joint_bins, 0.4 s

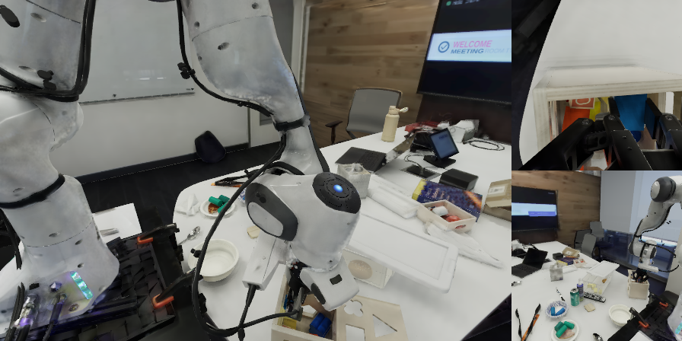R joints -26 31 -8 -134 39 154 -22, 384 -242 124, 3 24 -97, 75 64 18, 29. Camera 124 -517 628, 47 77 -43, 85 -52 -1

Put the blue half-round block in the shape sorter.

126 133 133 128 133 133 124 1
